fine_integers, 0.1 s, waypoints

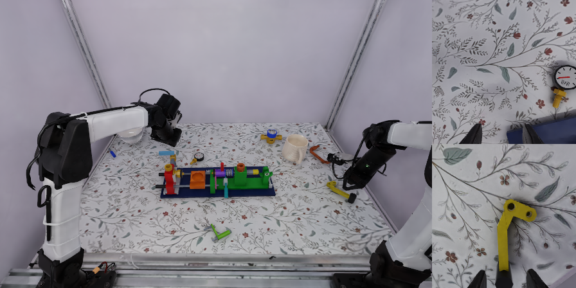R 308 -454 64, 9 14 -99, 66 -75 -5, 36. L 479 209 132, 54 1 -84, -27 -94 -18, 37. Camera -173 6 660, 77 2 -64, 1 -100 -2
30777,-45426,6421,-28433,-10693,-1965,3565,47903,20852,13182,-28818,4822,-8405,3688

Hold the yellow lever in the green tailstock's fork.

30457,-45360,6471,-28346,-10686,-1733,3622,49270,25456,15965,-28144,2053,-10083,3700
